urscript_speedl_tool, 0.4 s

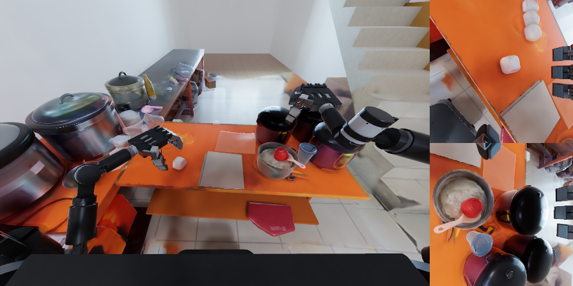R 377 363 613, -5 99 16, -69 8 -72, 114, tips -112 -40 144, -161 -173 131, -135 -195 131, -110 -215 122. L -235 530 482, -3 100 -4, -6 4 100, 114, tips -112 41 144, -161 174 130, -136 197 129, -109 215 122. Base. Camera 773, 0 66 75, 100 0 0

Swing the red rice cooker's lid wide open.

speedl(in_tool([0.000, 0.000, 0.000, 0.00, 0.00, 0.00]), a=5) # right
rq_move(0) # right
set_thumb([0.000, 0.000, 0.000]) # right
set_index([0.000, 0.000, 0.000]) # right
set_middle([0.000, 0.000, 0.000]) # right
set_ring([0.000, 0.000, 0.000]) # right
speedl(in_tool([0.000, 0.000, 0.000, 0.00, 0.00, 0.00]), a=5) # left
rq_move(0) # left
set_thumb([0.000, 0.000, 0.000]) # left
set_index([0.000, 0.000, 0.000]) # left
set_middle([0.000, 0.000, 0.000]) # left
set_ring([0.000, 0.000, 0.000]) # left
set_base([0.048, -0.008, 0.003])
